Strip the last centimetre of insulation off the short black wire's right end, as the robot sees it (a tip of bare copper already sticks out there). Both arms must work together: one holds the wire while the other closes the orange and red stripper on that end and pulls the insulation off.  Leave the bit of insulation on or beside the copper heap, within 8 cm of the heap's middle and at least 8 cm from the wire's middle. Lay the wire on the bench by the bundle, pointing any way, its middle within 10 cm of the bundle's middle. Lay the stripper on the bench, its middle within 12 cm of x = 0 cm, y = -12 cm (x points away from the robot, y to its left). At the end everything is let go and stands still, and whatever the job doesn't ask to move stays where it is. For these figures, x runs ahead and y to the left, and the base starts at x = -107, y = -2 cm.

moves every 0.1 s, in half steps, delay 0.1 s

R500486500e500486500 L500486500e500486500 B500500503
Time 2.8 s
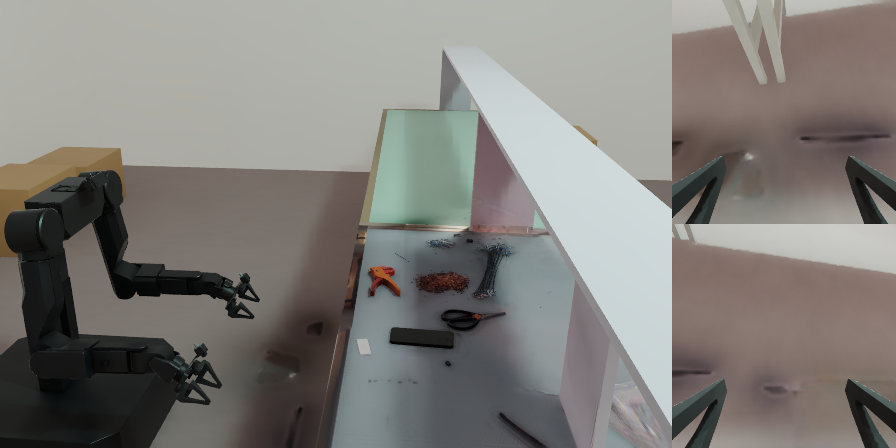C520 R415762635584551480486484402099e297741643 L428768773583556500490514402099e312741791

R500472498e500472498 L498474500e498472502
R500458498e500458498 L498460500e498458502
R500448498e500448500 L498448500e498448500
R500438500e500438500 L498440500e498438500
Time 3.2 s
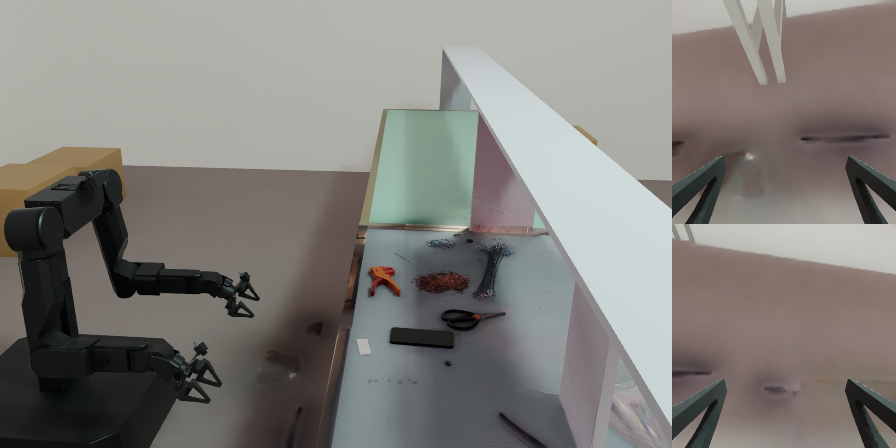C520 R415760635584551480486484402099e297739643 L427766773583556500490514402099e312740791

R500430500e500430500 L498432498e498430500
R500422500e500424500 L498426498e498424500
R502418502e498416502 L500416500e498416500
R502416500e498408502 L500416500e498408500
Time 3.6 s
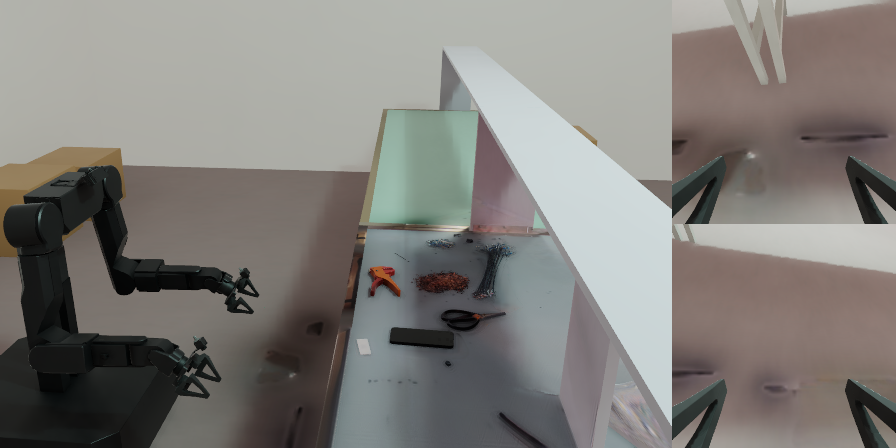C520 R414756635583552480486484402099e297736643 L427762773582557501491514401099e312737791

R502416498e498400502 L500416500e498400500
R501414494e498392502 L500416498e498392496
R504414496e498384504 L502416498e495386494
R504412496e499378508 L502416498e495378490
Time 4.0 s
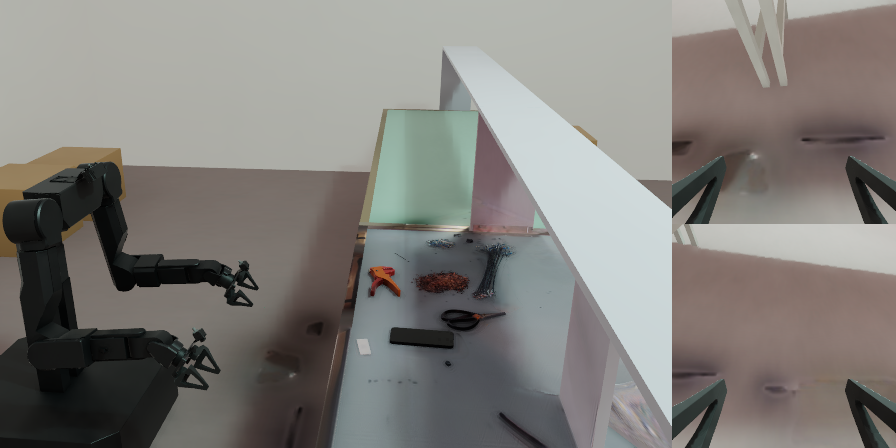C520 R414749635583553480486485402099e297733642 L427755774582557501491515401099e312734792

R506412497e499372512 L502414500e495370490
R506424497e497378514 L504426500e495376488
R506436495e497384514 L504440498e495384486
R504436496e496376517 L502438498e494376485
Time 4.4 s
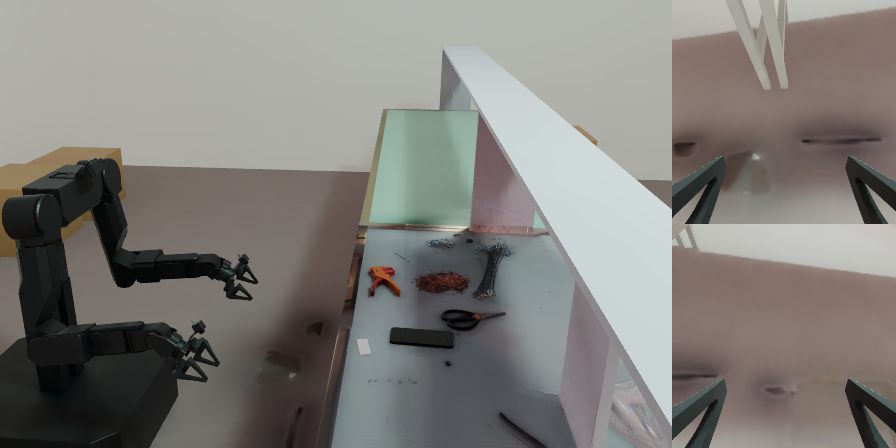C520 R414744635583552480486485402099e297730641 L427749774582557501491515401099e312730793

R502442496e496382517 L502444498e494382485
R504434496e496374517 L502436498e494374485
R502440496e496380517 L502442498e494380485
R504432496e496372517 L504434498e494372485
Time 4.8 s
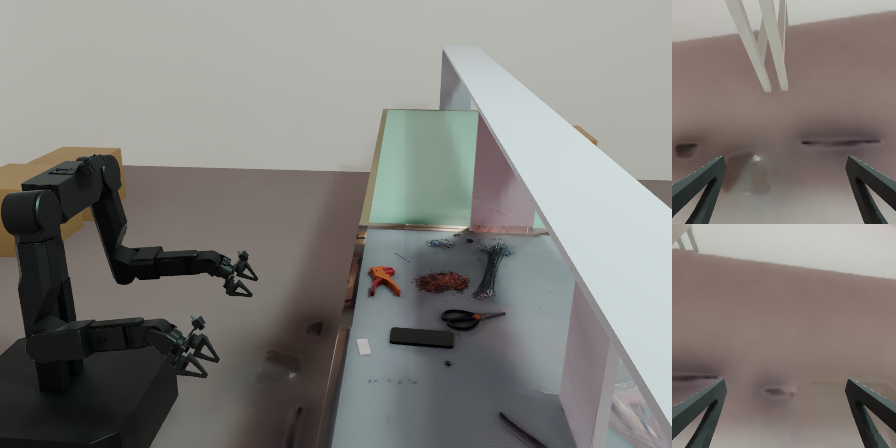C520 R414741635583552480486485402099e297727641 L427746774582557501491515401099e312727793

R504438496e496378517 L502440498e494378485
R504442496e496384517 L504444498e494384485
R504436496e496376517 L502438498e494376485
R502442496e496382517 L502444500e494382485
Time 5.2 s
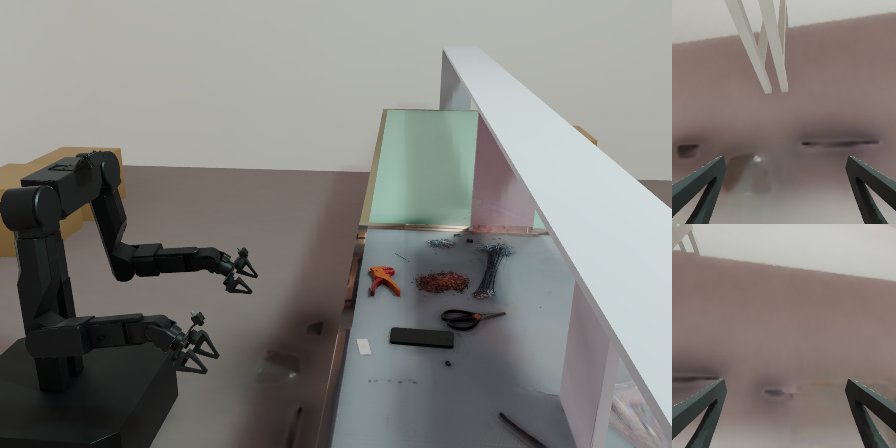C520 R414737635583552480486485402099e297724641 L427743774582557501491515401099e312724793

R504434496e496374517 L502436498e494374485
R502442496e496380517 L502442500e494380485
R504432496e496372517 L502434498e494372485
R504438496e496378517 L502440500e494378485
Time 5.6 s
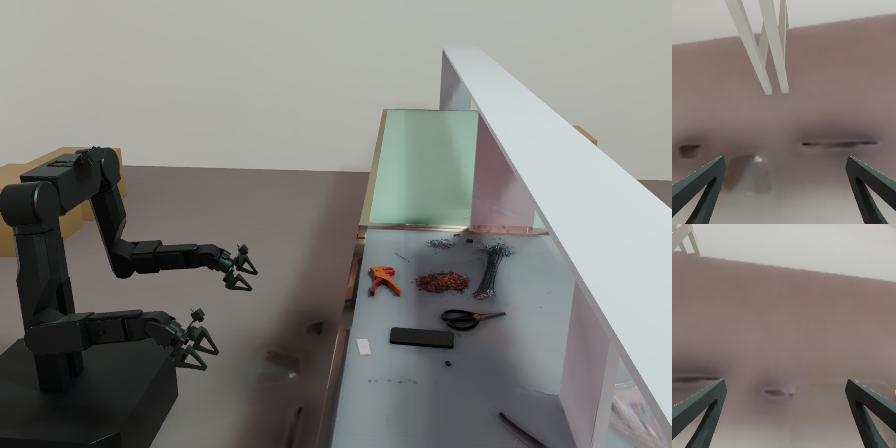C520 R414735635583552480486485402099e297721641 L427740774582557501491515401099e312721793

R504444496e496384517 L504446498e494384485
R504436496e496376517 L502438500e494376485
R502442496e496382517 L502444500e494382485
R504434496e496374517 L502436500e494374485
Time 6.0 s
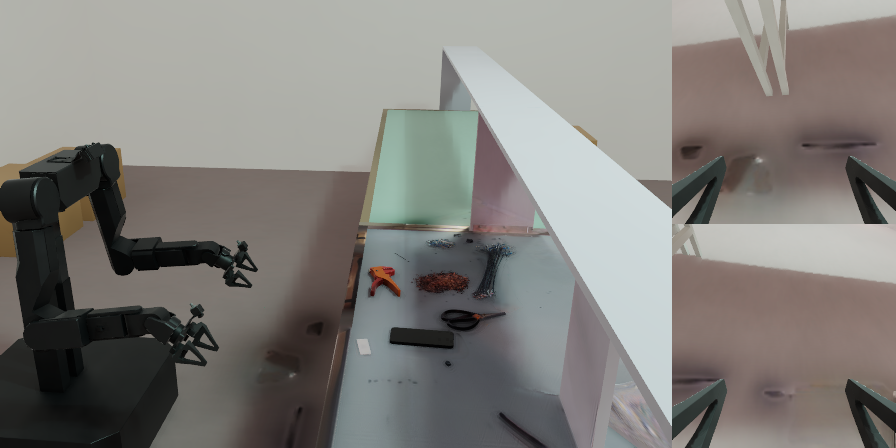C520 R414731635583552480486485402099e297718641 L427737774582557501491515401099e312718793

R502442496e496380517 L502442500e494380485
R504432496e496372517 L502434500e494372485
R504440496e496378517 L502440500e494378485
R504444496e496384517 L504446500e494384485
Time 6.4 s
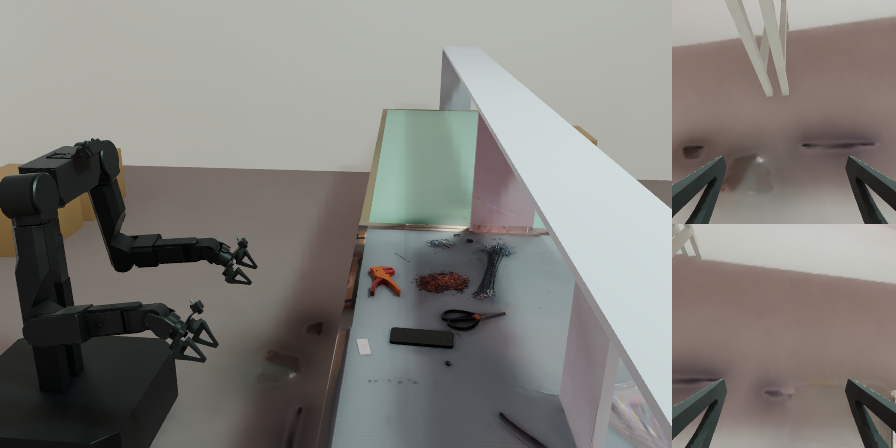C520 R414729635583552480486485402099e297715641 L427734774582557501491515401099e312715793

R504436496e496376517 L502438500e494376485
R502442496e496382517 L502444500e494382485
R504434496e496374517 L502434500e494374485
R502442496e496380517 L502442500e494380485
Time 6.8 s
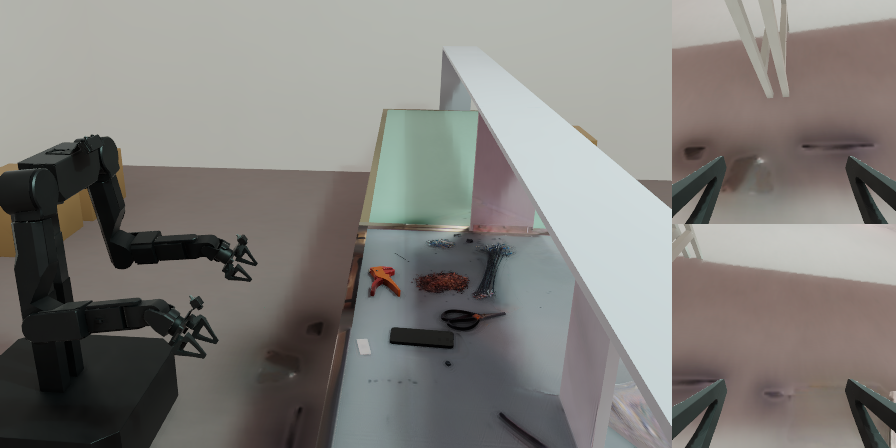C520 R414725635583552480486485402099e297712641 L427731774582557501491515401099e312712793

R504432496e496372517 L504432500e494372485
R504440496e496378517 L502440500e494378485
R504444496e496384517 L504444498e494384485
R504436496e496376517 L502438500e494376485
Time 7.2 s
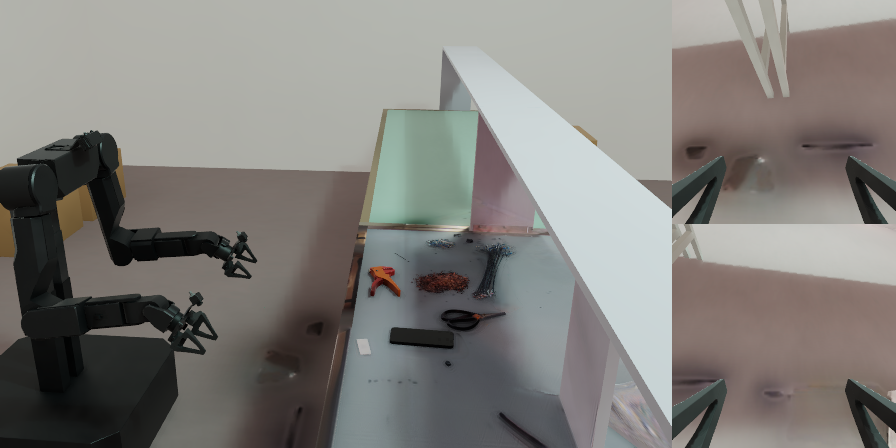C520 R414722635583552480486485402099e297709641 L427728774582557501491515401099e312709793

R502442496e496382517 L502444500e494382485
R504434496e496374517 L502436498e494374485
R502442496e496380517 L502442500e494380485
R504432496e496372517 L502434498e494372485
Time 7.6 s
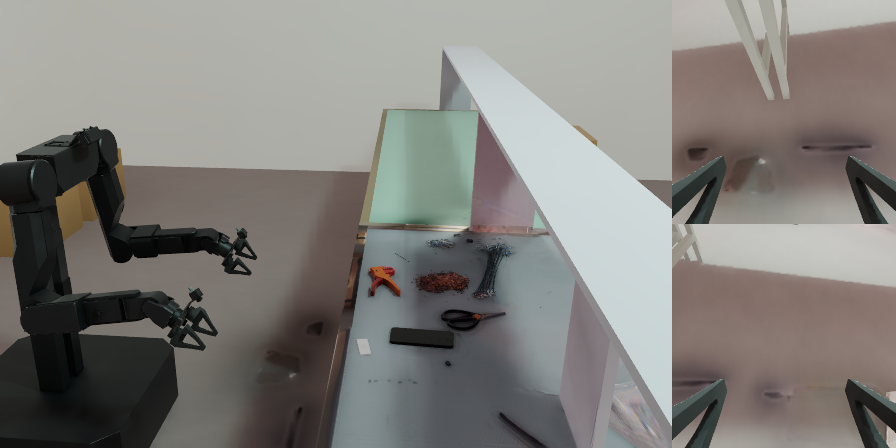C520 R414719635583552480486485402099e297706641 L427725774582557501491515401099e312706793

R504440496e496378517 L502440500e494378485
R504444496e496384517 L504446498e494384485
R504438496e496376517 L502438500e494376485
R502442496e496382517 L500444500e494382485
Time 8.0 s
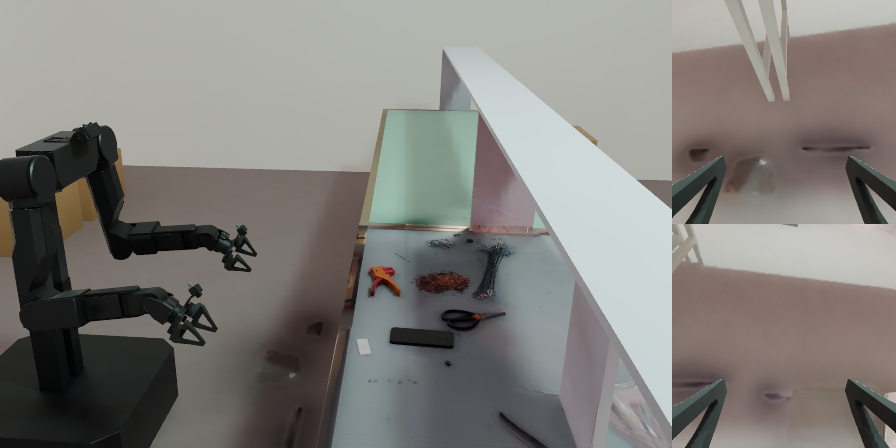C520 R414716635583552480486485402099e297702641 L427722774582557501491515401099e312703793

R504434496e496374517 L502434500e494374485
R502442496e496380517 L502442500e494380485
R504434496e496372517 L504432500e494372485
R504440496e496378517 L502440500e494378485
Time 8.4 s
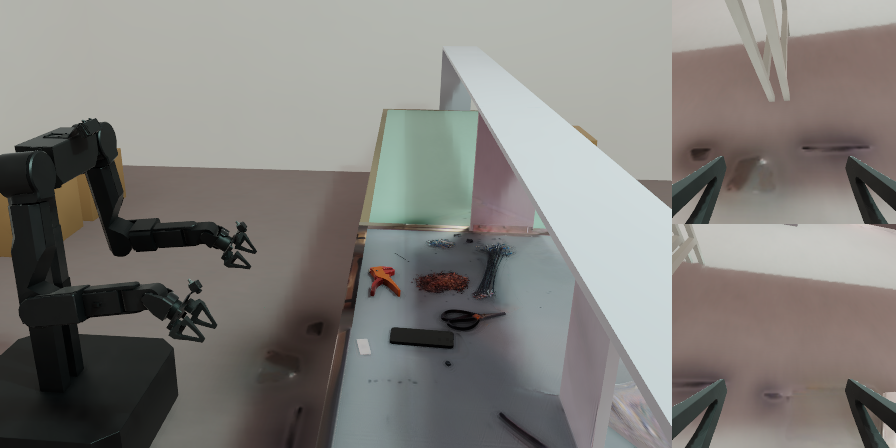C520 R414713635583552480486485402099e297699641 L427719774582557501491515401099e312700793

R504444496e496384517 L504444500e494384485
R504438496e496378517 L502438500e494376485
R502442496e496382517 L502444500e494382485
R504434496e496374517 L502434500e494374485
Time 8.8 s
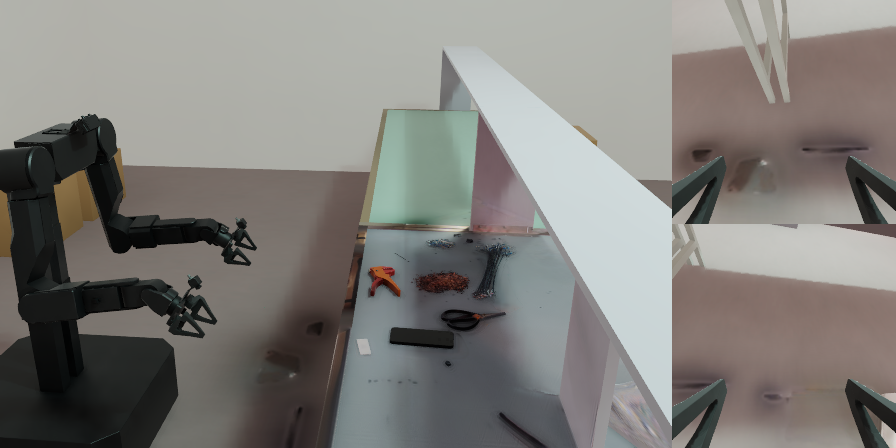C520 R414710635583552480486485402099e297696641 L427716774582557501491515401099e312697793

R502442496e496382517 L502442500e494380485
R504432496e496374519 L504434500e494372485
R504440496e496380517 L502440500e494378485
R504444496e496386517 L504444500e494384485
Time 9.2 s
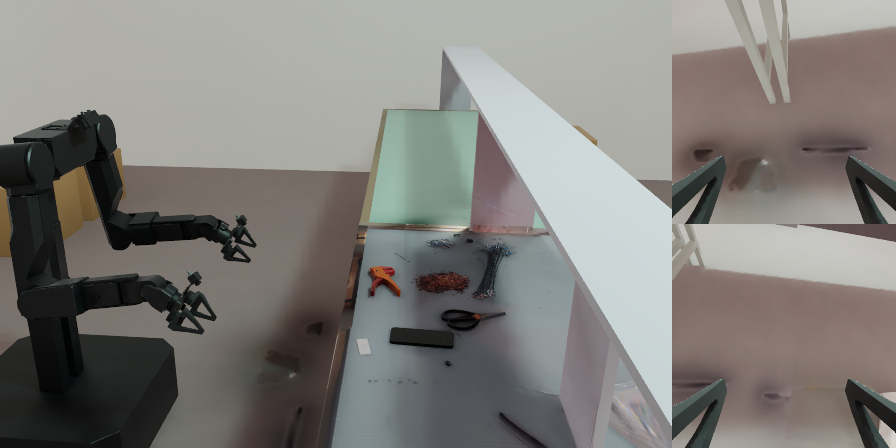C520 R414707635583552480486485402099e297693641 L427713774582557501491515401099e312694793

R504438496e496376519 L502438500e494376485
R502444496e496382517 L502444500e494382485
R504434496e496376517 L502434500e494374485
R502442496e496382519 L502442500e494380485
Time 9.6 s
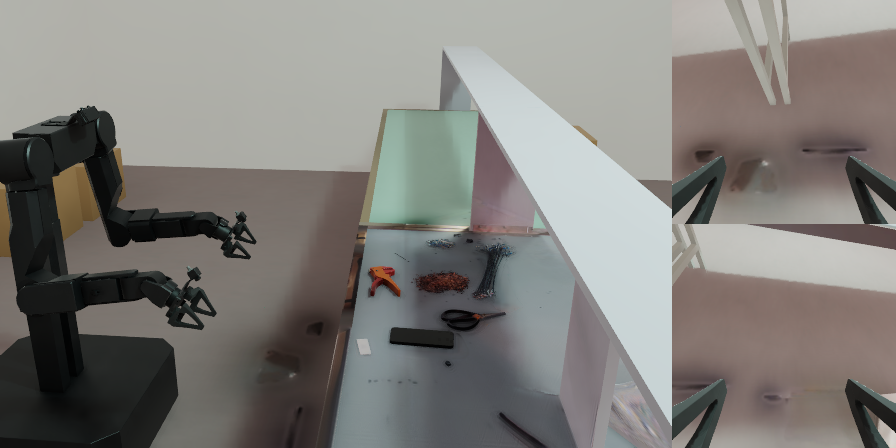C520 R414704635583552480486485402099e297690641 L427710774582557501491515401099e312691793

R504432496e496374517 L502434500e494372485
R502440496e496380517 L502440500e494378485
R504444496e496386519 L504444500e494384485
R504438496e496378517 L502438500e494376485
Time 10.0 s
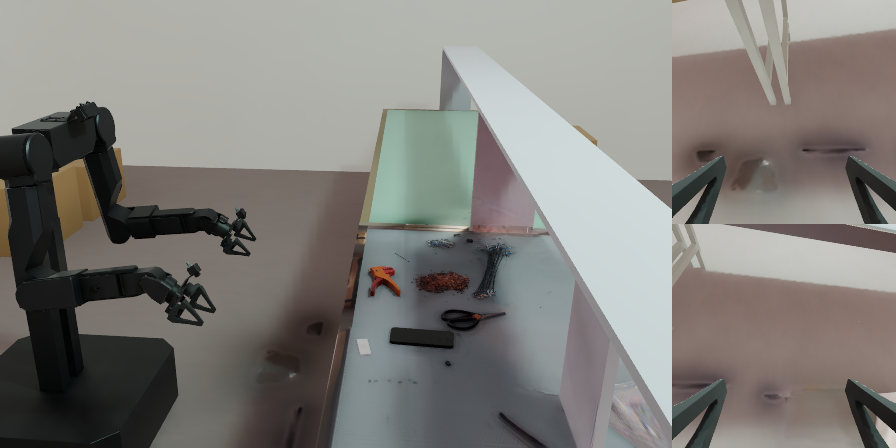C520 R414701635583552480486485402099e297687641 L427707774582557501491515401099e312688793

R502444496e496384517 L502444500e494382485
R504434496e496376517 L502436500e494374485
R502442496e496382517 L502442500e494380485
R504434496e496374519 L502434500e494372485
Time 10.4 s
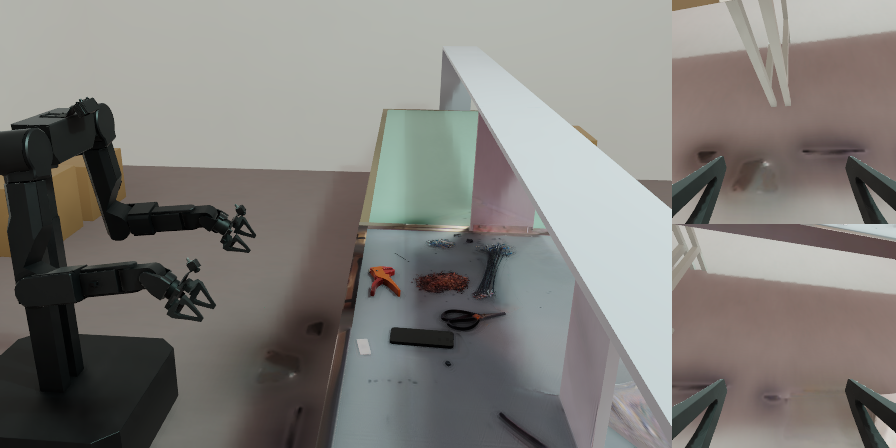C520 R414698635583552480486485402099e297684641 L427704774582557501491515401099e312685793

R504440496e496380517 L502440500e494378485
R504444496e496386517 L504446500e494384485
R504438496e496378519 L502438500e494376485
R502444496e496382517 L500444500e494382485
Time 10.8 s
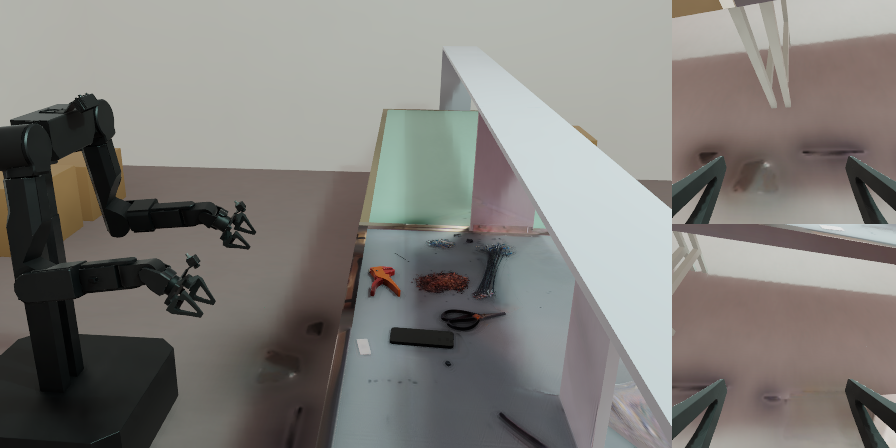C520 R414695635583552480486485402099e297681641 L427701774582557501491515401099e312682793

R504434496e496374517 L502436500e494374485
R502442496e496380517 L502442500e494380485
R504434496e496374517 L502434500e494372485
R504440496e496380517 L502440500e494378485
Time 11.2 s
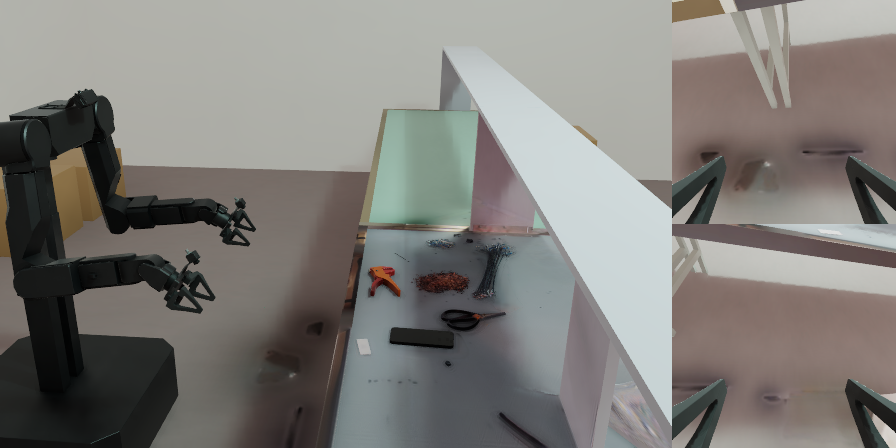C520 R414692635583552480486485402099e297678641 L427698774582557501491515401099e312679793

R504444496e496386517 L504444500e494384485
R504438496e496378517 L502438500e494376485
R502442496e496384517 L502444500e494382485
R504434496e496376517 L502436500e494374485
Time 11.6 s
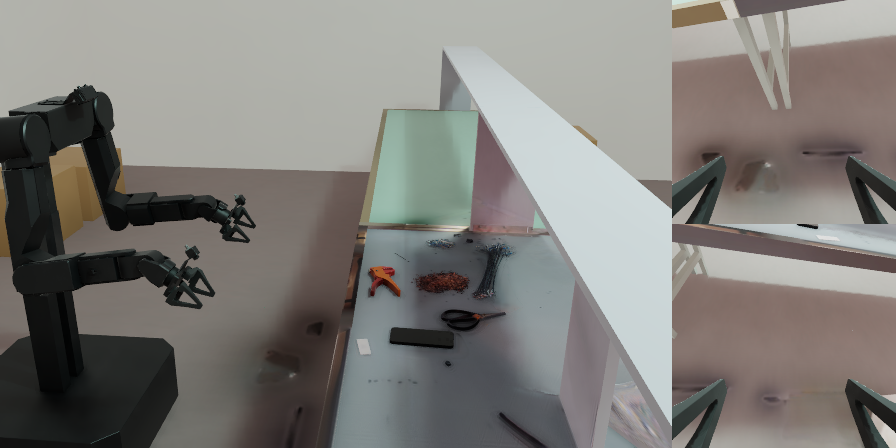C520 R414689635583552480486485402099e297675641 L427695774582557501491515401099e312676793

R502442496e496382517 L502442500e494380485
R504434496e496374517 L502434500e494372485
R504440496e496380517 L502440500e494378485
R504444496e496386519 L504446500e494384485
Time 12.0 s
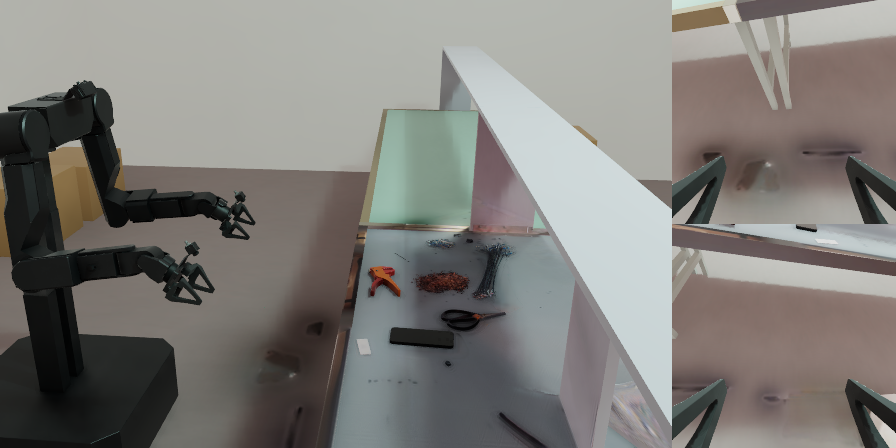C520 R414686635583552480486485402099e297672641 L427692774582557501491515401099e312673793

R504438496e496376517 L502438500e494376485
R502444496e496382517 L500444500e494382485
R504442496e496384519 L502444500e494382485
R502450496e496390517 L502450500e494388485
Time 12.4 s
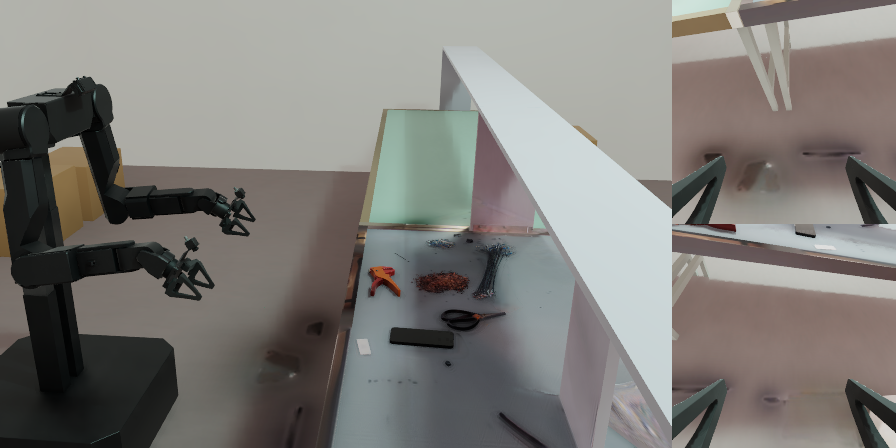C520 R414683635583552480486485402099e297669641 L427689774582557501491515401099e312670793

R502456496e496396517 L502456500e494394485
R502464496e496402517 L500462500e494400485
R500468496e496408517 L500464500e494406485
R500466496e495412515 L498464500e495412486
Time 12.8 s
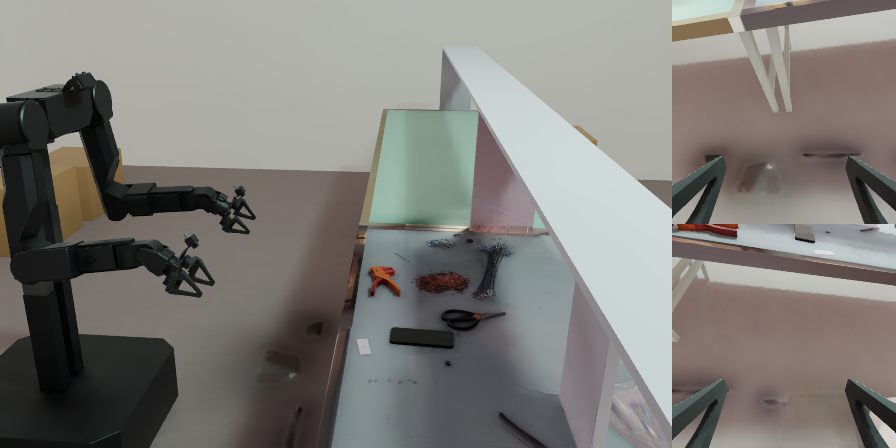C520 R415681635584551480487484402099e297666641 L427688774583556501491515402099e312667793

R498466496e497418514 L498466498e495418486
R500466500e497424514 L498466498e495424486
R500468502e497430514 L498468498e495430486
R500468504e499436514 L498466502e495434490
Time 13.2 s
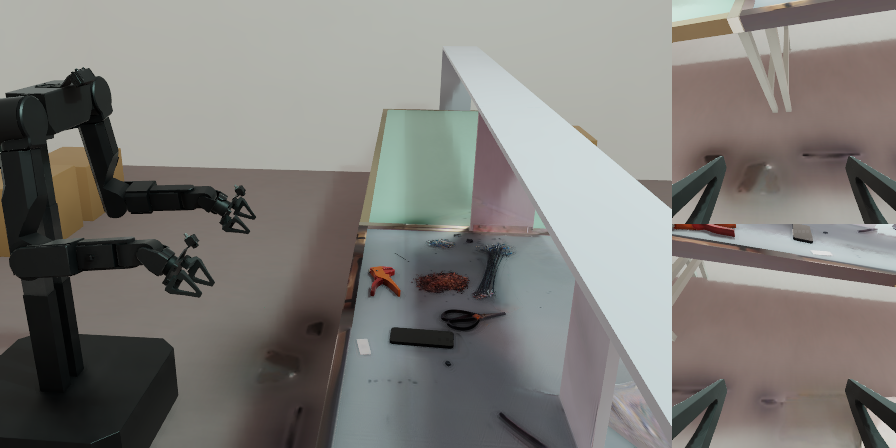C520 R415681634584551480486483402099e297664641 L427687773583556500491515402099e312664792

R498468502e497442510 L498466502e497440492
R500466500e499446506 L500466500e497446494
R498468500e498452504 L500468498e499452494
R498470502e498458504 L500468500e500456498
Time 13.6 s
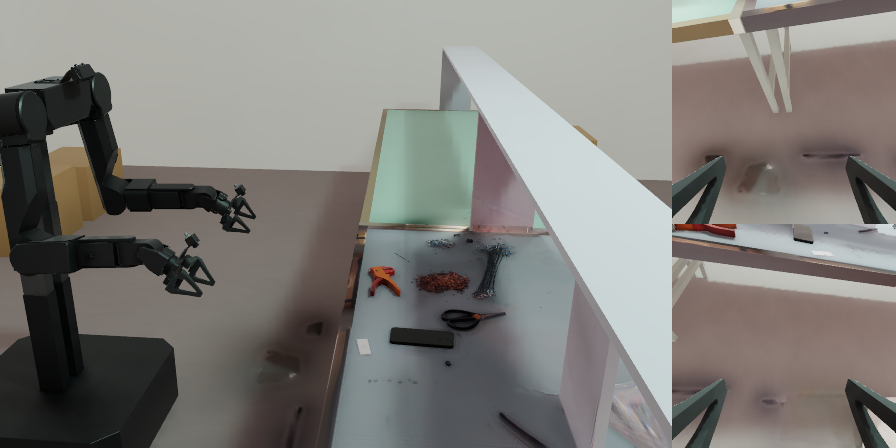C520 R415681634584551480486484402099e297661642 L427687774583556501491515401099e312662791

R498468500e498462502 L500468500e500462498
R498474500e498468502 L500472500e500468500
R498480500e498474502 L500476500e500474500
R498486500e498480502 L500482500e500480500
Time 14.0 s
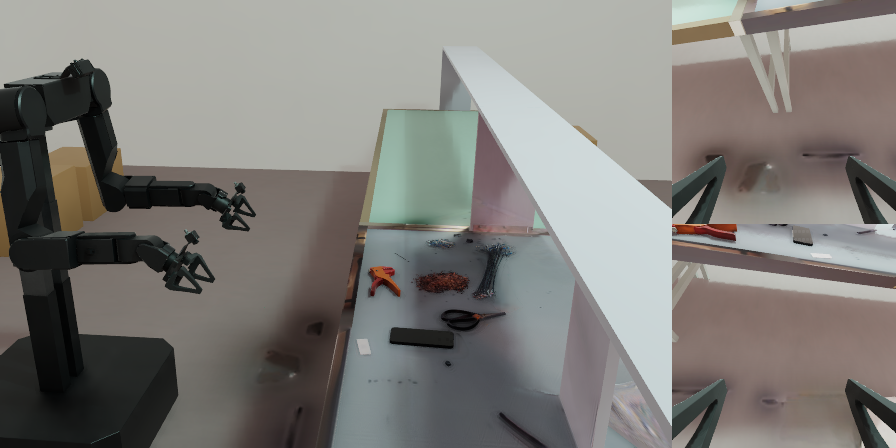C520 R415678634584551480486484402099e297658643 L427685773582557500491514401099e312659791

R498492500 L500488500
L502494500
L502496500
L502496500
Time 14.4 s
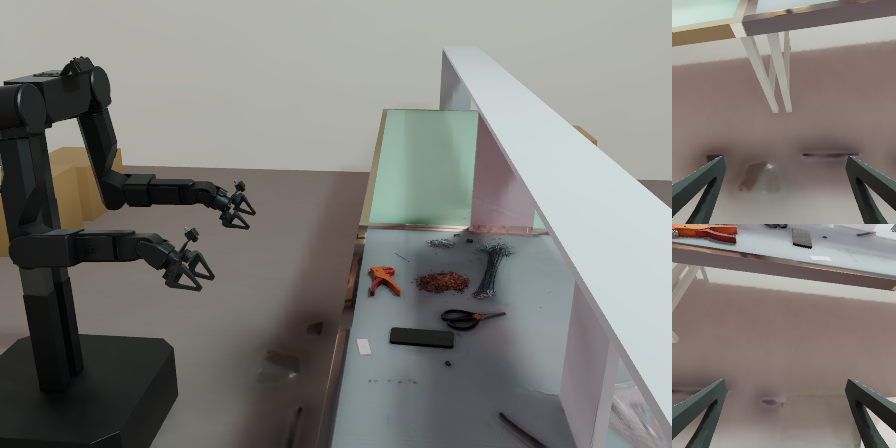C520 R415677634584551480486484402099e297657643 L427684774582557501491514401099e312658791

L502496500
L502496500
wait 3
R480500518498486504500 L482496498502514504460
R460500536495472509500 L461498494505528506460
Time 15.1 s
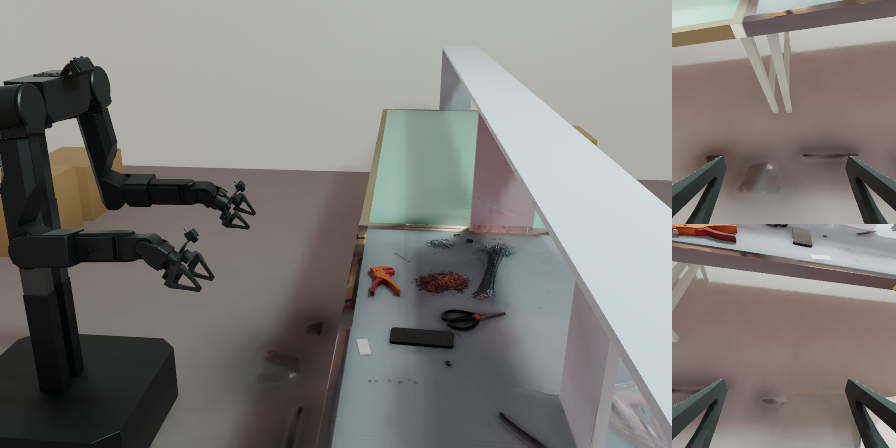C520 R414677636584552482488484402099e296656642 L427683773582557499488514402092e311657792

R445496536493466511500 L449494509507530505460
R449488529491464509500 L444500506507530509464
R455480531489464507500 L449494497507532507480
R452484537491464507500 L451492495505532506494
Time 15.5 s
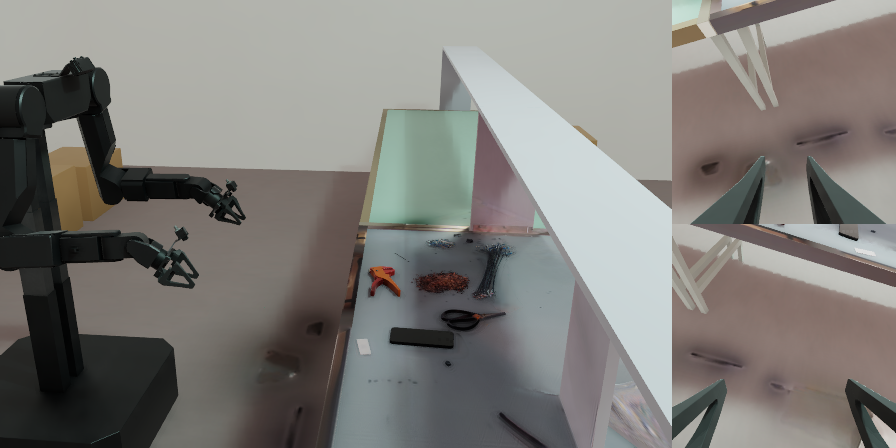C520 R404679645581559500514481403099e288654635 L418683772577561483467516407030e307654803

R450488539493464507500 L448494499507532507500
R448492538491464509500 L446498500507532507500
R450490537491464509500 L447496497507532507500
R450490537493464509500 L447498497507532509500
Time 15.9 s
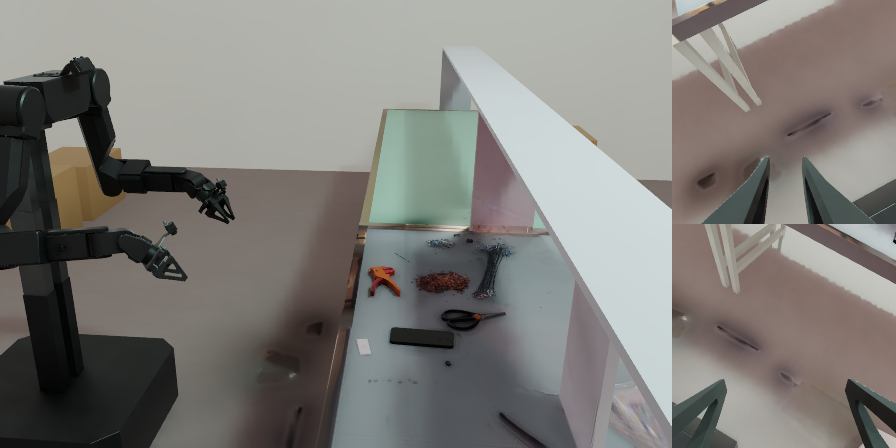C520 R394679654574564518539479410099e283650627 L409683771568566468445517418026e303649814

R450492537491464509500 L447496495505534508500
R448494538491464511500 L447498497505532508500
R448492540493464511500 L446500500507532509500
R448492538493464509500 L445498496507532507500
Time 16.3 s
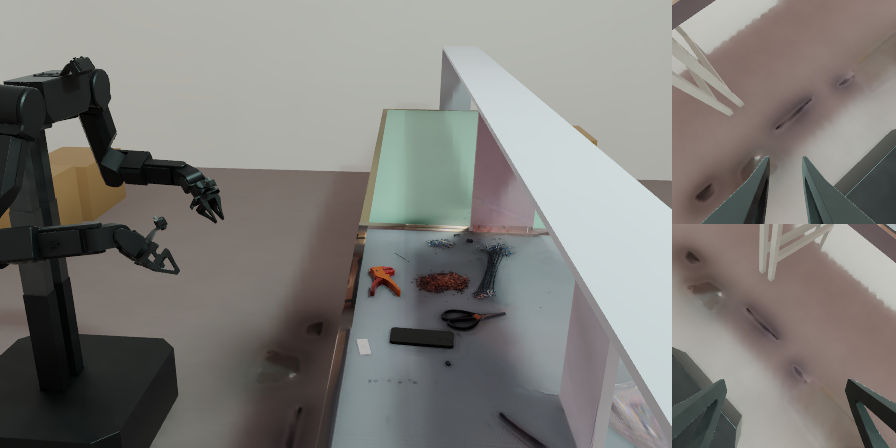C520 R383679663562571533563481424099e281646620 L399682770555571456427515434026e303642824

R448494540493464509500 L447498497507532507500
R448494540491464511500 L443500496505534510500
R450492539493462509500 L447500497505532510500
R456488537493462507500 L449496497505532508500
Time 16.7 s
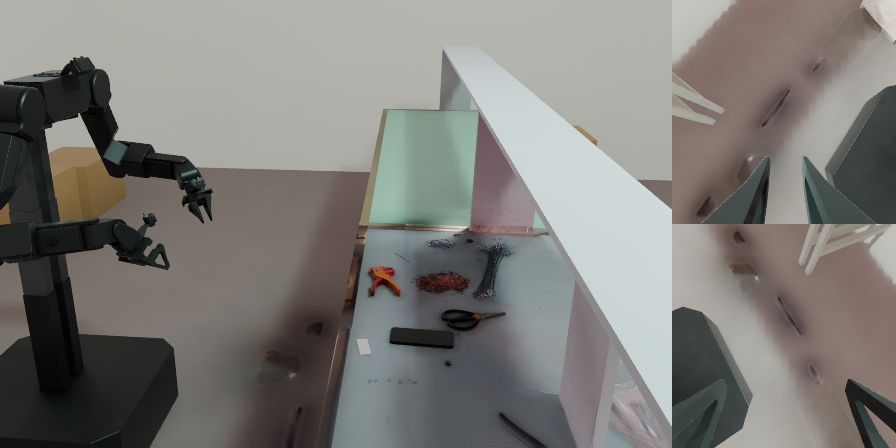C520 R371680672545578544581485444099e283642614 L389682770539575447413513453026e304636832

R459488532491464507500 L451494495505534508500
R458488537493464507500 L451494495505532508500
R454490539493464509500 L457490496505532506500
R456490537493464507500 L459488494505532506500
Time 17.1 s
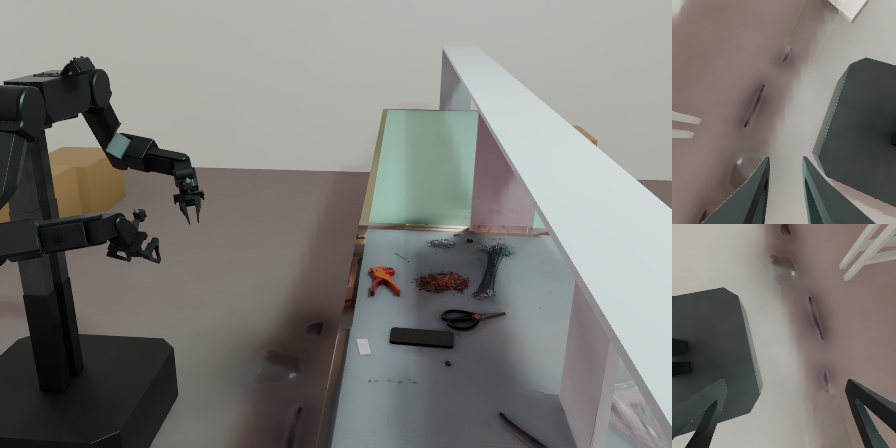C520 R360680681526582550594490468099e287640611 L377683769521579443403508475026e306630837

R480490518496478502500 L479488496502518502500
R481490514496480502500 L481490496502516502500
R473494515494476505500 L473490495502522504500
R474494519494478505500 L476490497502522504500
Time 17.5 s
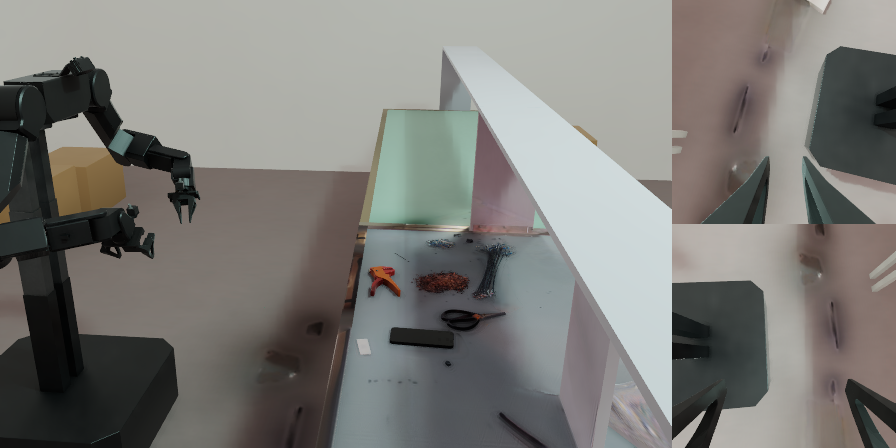C520 R353680687513584552599494485099e292640611 L371683768509581442401504491026e309627839

R487494507496488502500 L490490499500512500500
R491492509498488500500 L492490497500510500500
R489492509498486500500 L486492499502512502500
R491492511498488500500 L490492501502510502500
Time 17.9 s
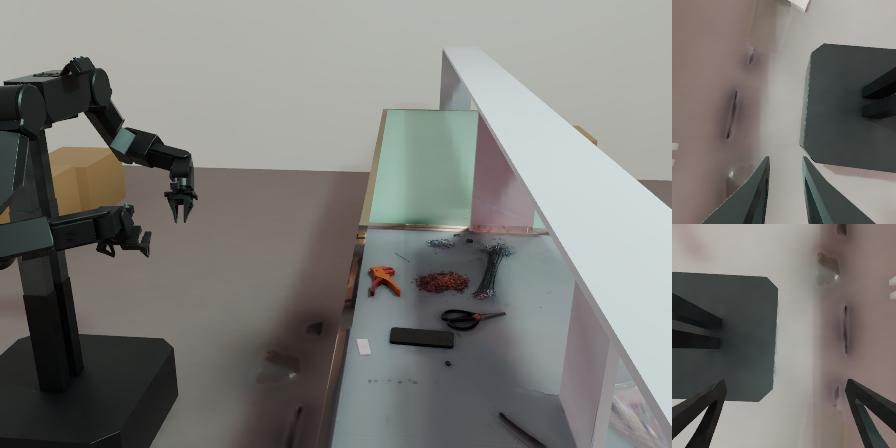C520 R349680690505586551600497496099e295640611 L367683767502581442400502501026e311626840

R493492509498490502500 L492492501502508500500
R493492509498490502500 L492492499502508500500
R497492506498492500500 L492492499502510500500
R493492509500492500500 L494492501502510500500
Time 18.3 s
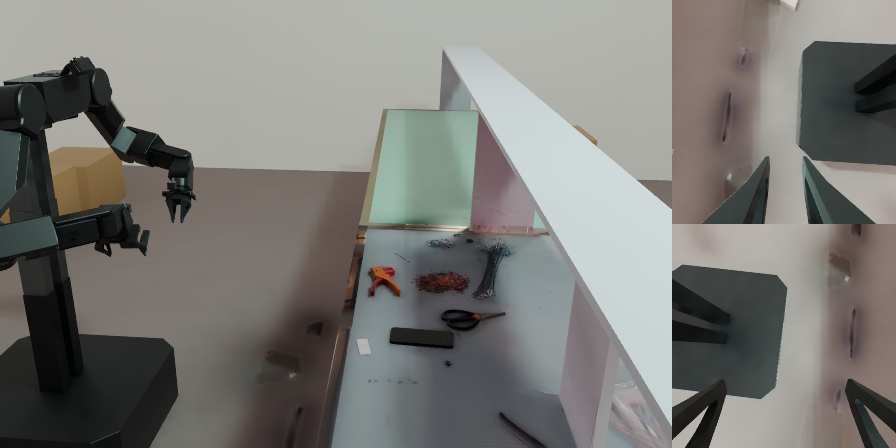C520 R346680692499587550600499502099e298639611 L364682767497582443400501506026e312625841

R495494511500492500500 L496492500502508500500
R501492508 L498494500
R507490505 L500494500
R504492504 L502492502
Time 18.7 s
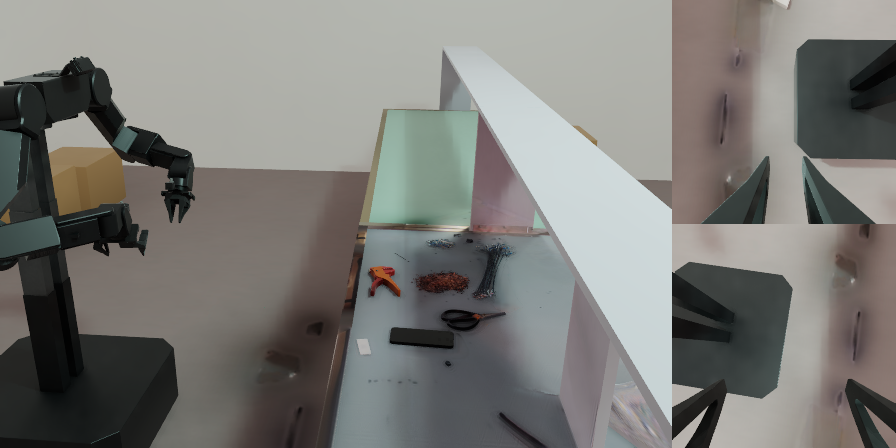C520 R344680693497587550600500505099e299640611 L363682767495582443400500510026e313624841

R504492502 L502492502
R504492502 L502494502
R504492502 L502494500
R504492502 L502494500
R502494502 L502496500
hold
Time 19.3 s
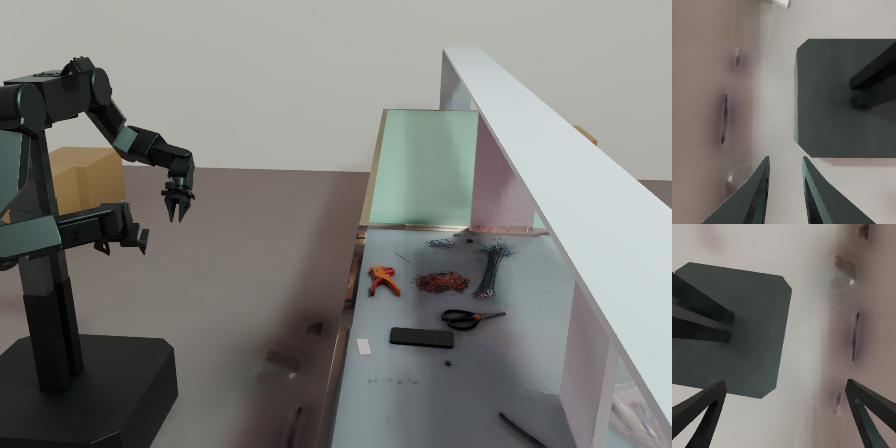C520 R345680693497587550600500506099e300639611 L363682767495582444401501510026e314624841

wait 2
B505500500
B510500500
B515499500
B519499500
B520499500
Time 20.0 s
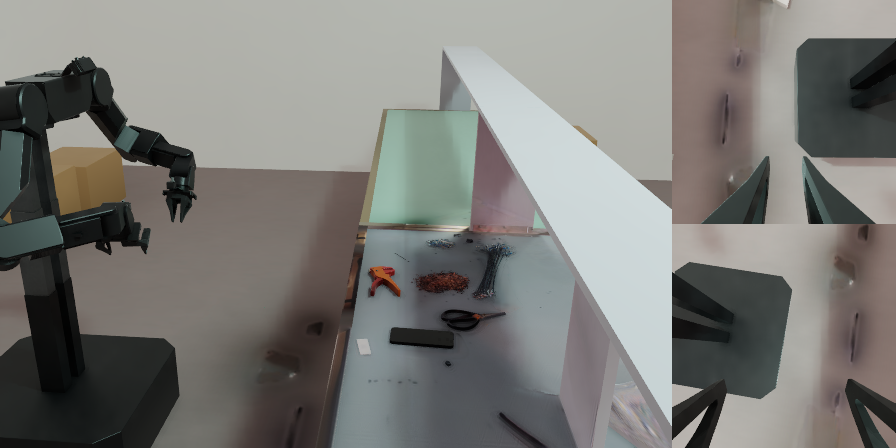C520 R347679693497587550600500506099e301639611 L365682767495582444401501511026e315624841

B521499500
B521499500
B521499500
B521498500
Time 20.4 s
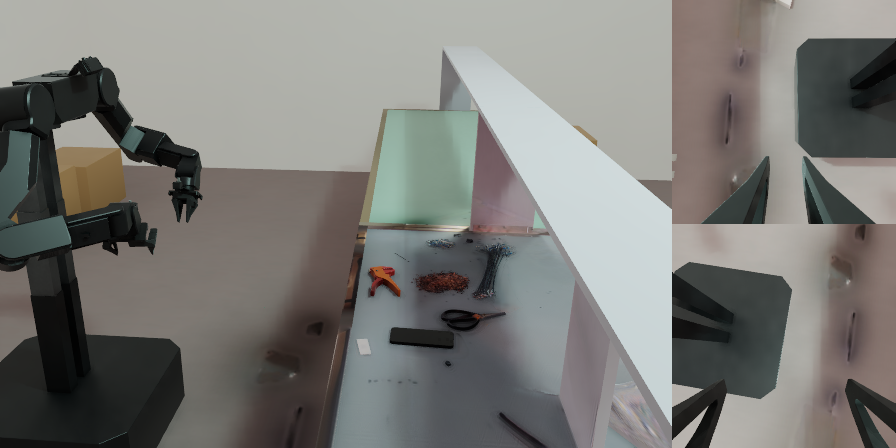C520 R352679692497587550600500506099e307639610 L370682766495582444401501511026e320624840

B520498500
B520498500
B520498500
B521498500
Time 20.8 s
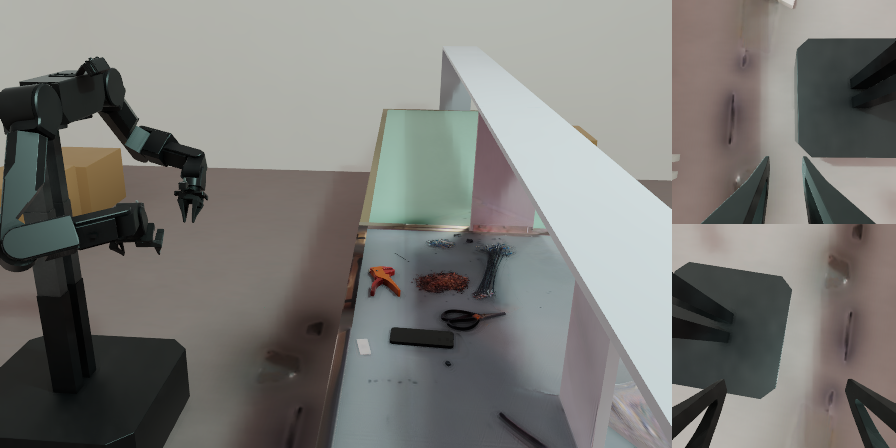C520 R356679692497587550600500506099e311639610 L375682765495582444401501511026e325624840

B521498500
B521498500
B521499500
B521499500
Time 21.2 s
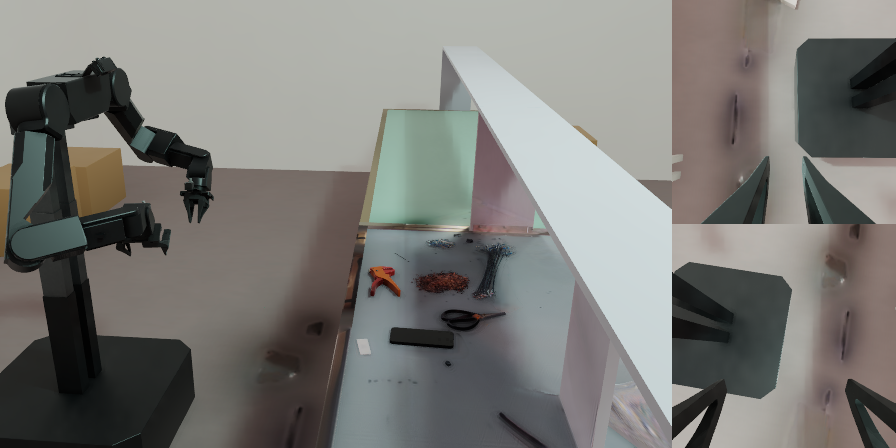C520 R362679691497587550600500506099e317639609 L380682765495582444401501511026e330624839

B521499500
B521498500
B521498500
B520498500
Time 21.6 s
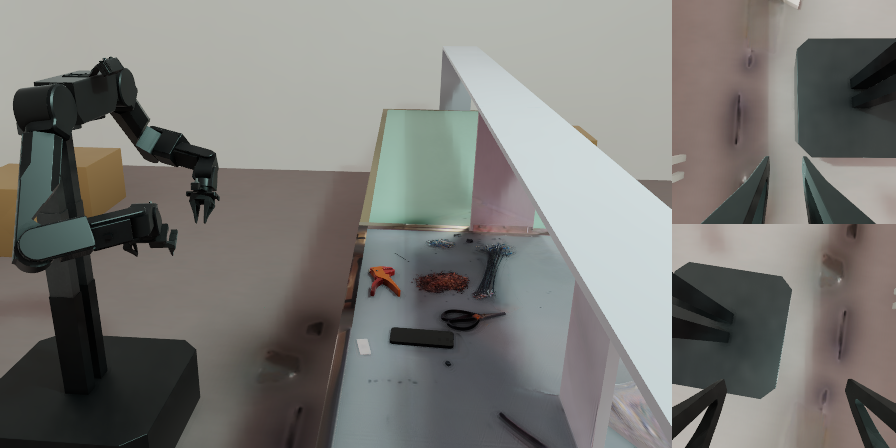C520 R367679690497587550600500506099e322639608 L386682764495582444401501511026e336624838

B520498500
B520498500
B520498500
B521498500
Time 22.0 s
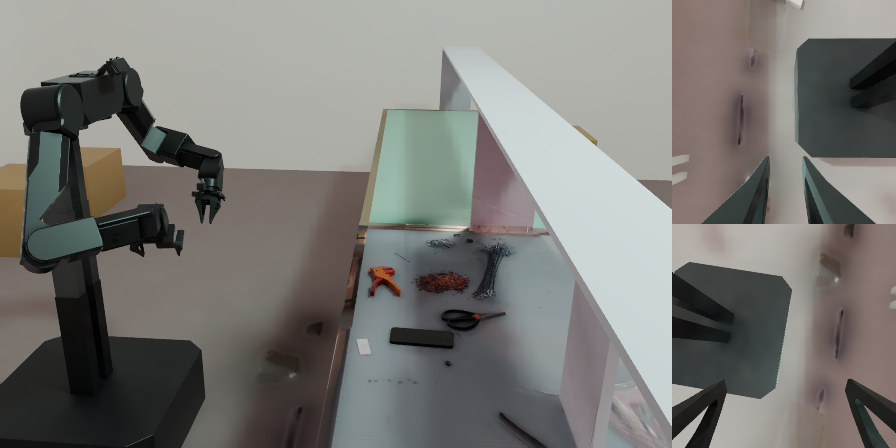C520 R372679689497587550600500506099e327639607 L391682763495582444401501511026e341624837

B521499500
B521499500
B521499500
B521498500
